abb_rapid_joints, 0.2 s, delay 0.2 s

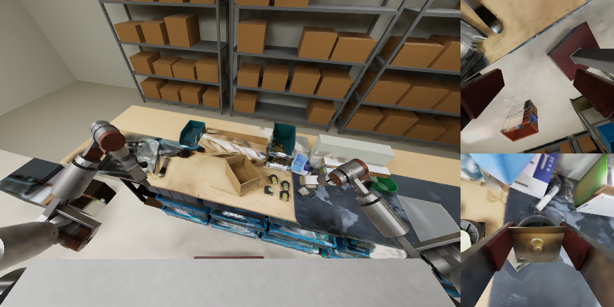R joints 125 -54 -121 -93 26 83 28, 527 -453 84, 49 -16 -86, -8 -99 13, 51. L joints -116 -71 119 -111 -36 121 2, 465 409 199, -1 -4 -100, -69 -72 4, 84. Torso joints 364. Base. Camera 63 0 830, 67 -1 -74, 0 -100 1
T_ROB_R: MoveAbsJ [124.7,-54.0,-120.9,-92.7,25.7,83.5,28.4], vmax, fine, tool0;
T_ROB_R: g_MoveTo 50.8;
T_ROB_L: MoveAbsJ [-116.4,-70.9,118.8,-110.9,-36.4,120.9,2.5], vmax, fine, tool0;
T_ROB_L: g_MoveTo 84.0;
Set_torso [364.0];
Set_base [0.0,0.0,0.0];

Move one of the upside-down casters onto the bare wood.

T_ROB_R: MoveAbsJ [115.4,-53.9,-122.5,-101.3,7.5,71.9,42.4], vmax, fine, tool0;
T_ROB_R: g_MoveTo 10.0;
